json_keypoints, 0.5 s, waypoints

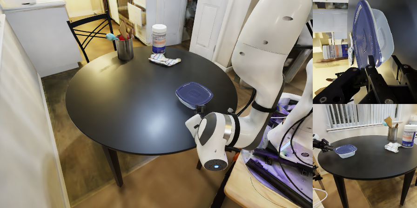R 384 110 62, 54 -80 -27, -16 22 -96, 31. Camera 208 678 631, 43 -58 -69, -79 -61 2
{"arm": {"points": [319.9, 205.7, 94.8, 388.1, 104.1, 86.4, 380.3, 115.4, 37.8]}}

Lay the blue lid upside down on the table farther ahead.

{"arm": {"points": [340.3, 189.9, 89.7, 405.3, 86.3, 80.4, 397.9, 98.1, 32.3]}}
